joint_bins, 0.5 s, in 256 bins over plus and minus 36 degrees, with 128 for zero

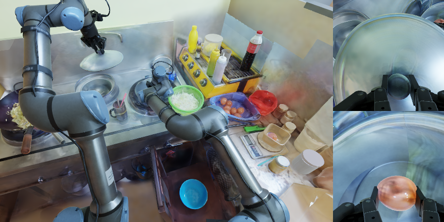R joints -58 -158 -35 -46 86 36, 921 99 -2, 46 21 -87, -4 -97 -25, 48. L joints -73 -126 -28 -103 84 25, 772 366 392, 24 -4 -97, -17 -99 0, 30. Camera -72 -43 859, 67 3 -74, 5 -100 0

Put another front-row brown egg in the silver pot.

129 125 131 128 127 128 84 128 128 128 128 128 128 1
